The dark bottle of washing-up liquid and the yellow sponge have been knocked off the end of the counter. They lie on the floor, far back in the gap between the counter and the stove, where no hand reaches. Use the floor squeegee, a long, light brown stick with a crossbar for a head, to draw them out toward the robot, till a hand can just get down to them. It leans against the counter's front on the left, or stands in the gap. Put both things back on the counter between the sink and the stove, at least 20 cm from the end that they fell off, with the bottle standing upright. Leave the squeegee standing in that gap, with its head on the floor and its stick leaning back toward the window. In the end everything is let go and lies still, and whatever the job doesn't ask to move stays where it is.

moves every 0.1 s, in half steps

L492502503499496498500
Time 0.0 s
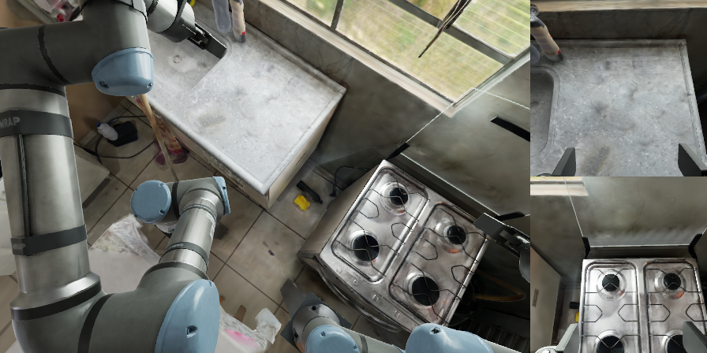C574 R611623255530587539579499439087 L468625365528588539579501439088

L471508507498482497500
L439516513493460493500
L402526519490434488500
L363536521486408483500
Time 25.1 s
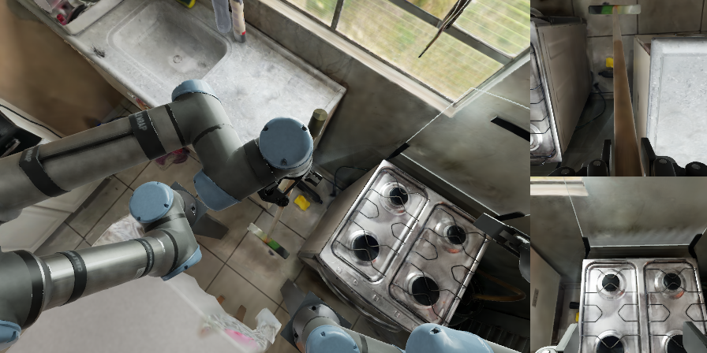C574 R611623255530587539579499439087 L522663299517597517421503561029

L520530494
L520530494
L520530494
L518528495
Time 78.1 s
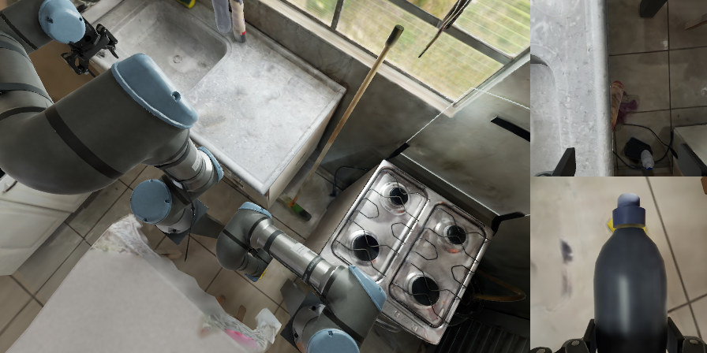C574 R483894251491597476419479445058 L375673386499600502437501422088

R506286546496530491490
R520272537495532492490
R537244531495536492490
R533292521496528493490
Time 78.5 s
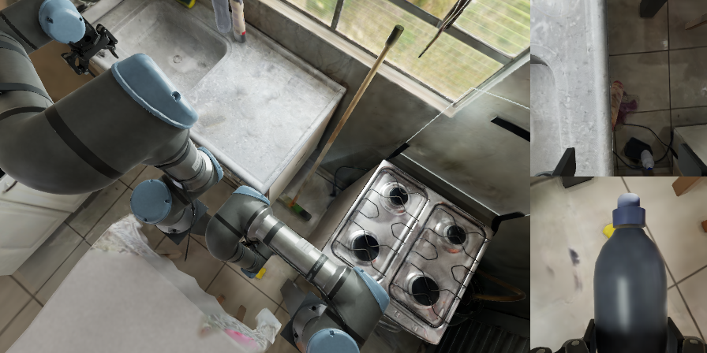C574 R485867257492597475412481456058 L375673386499600502437501422088

R547278510496530493490
R561270498497530492490
R577250486496532491490
R564302484497526492490
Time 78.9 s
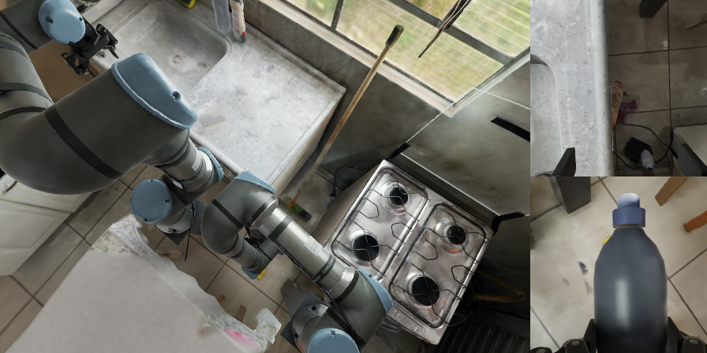C574 R491839257492596475407484468058 L375673386499600502437501422088

R574298475496526493490
R581300463496526493490
R593294453496528493490
R599294442496528493490
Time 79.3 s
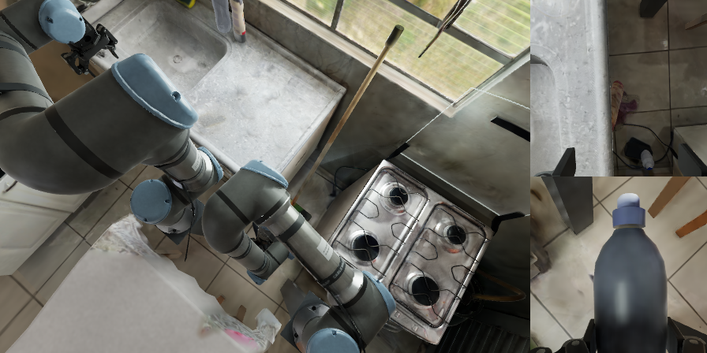C574 R500815254492596474403486479058 L375673386499600502437501422088

R600306437496528493490
R591328435496524493490
R582356439497522495490
R566386447497518495490
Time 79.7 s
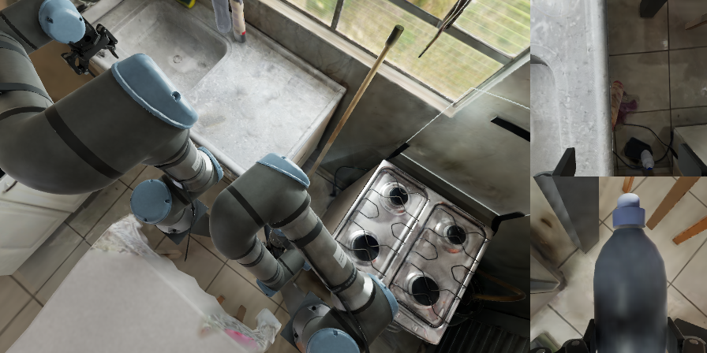C574 R512794246492596474401488489058 L375673386499600502437501422088

R550418460498512497490
R533448474499508498490
R519470485
R509484492
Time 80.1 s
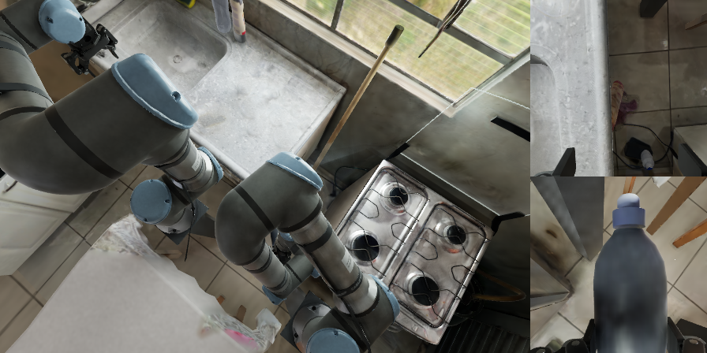C574 R516786243491596473401489493058 L375673386499600502437501422088

R504492495
R501496497
R502498499
R503500505502500499490
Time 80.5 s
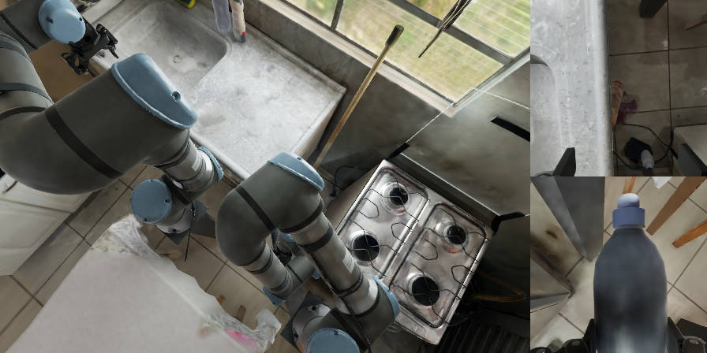C574 R517785242491596473401489494058 L375673386499600502437501422088

R510502522506496494490
R523502550512492490490
R539502582521488481490
R556496619528482474490
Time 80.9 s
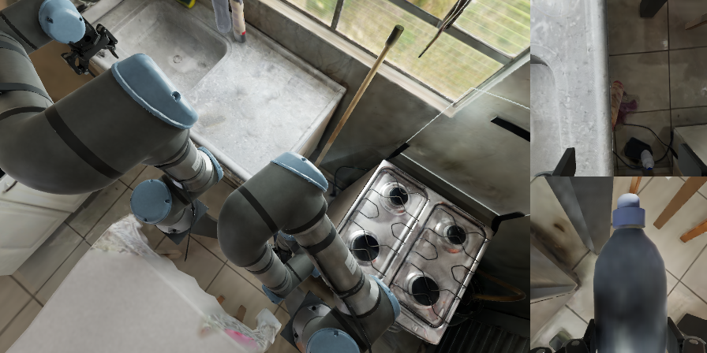C574 R519785247496597478401494491058 L375673386499600502437501422088

R574484652535478465490
R593466681539474458490
R612440704544470450490
R631410720544468443490
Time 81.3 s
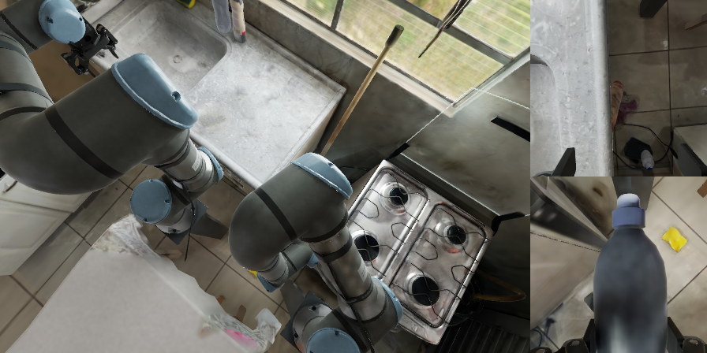C574 R530782267513599494403512481058 L375673386499600502437501422088

R604420673534474454490
R616392677533474448490
R628362679531474441490
R602384641523480451490
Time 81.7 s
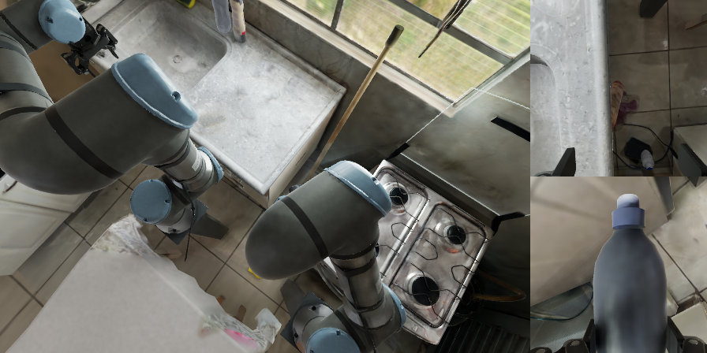C574 R544770289535593511411536474058 L375673386499600502437501422088

R616350651523480444490
R629320652523480437490
R604350621518484450490
R615318623518484443490
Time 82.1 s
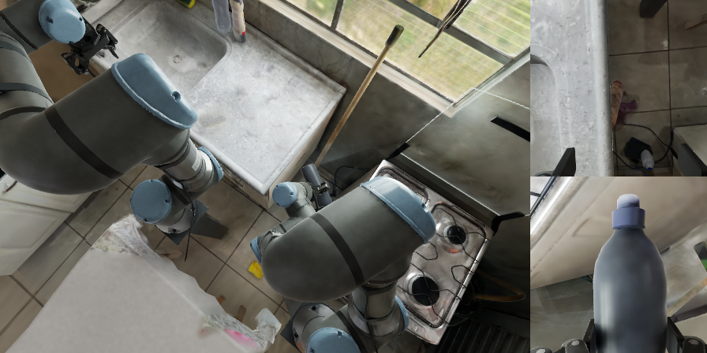C574 R558752306554581522424558471058 L375673386499600502437501422088

R620292617514484438490
R595330590510488450490
R602308586510488446490
R601298577510490446490
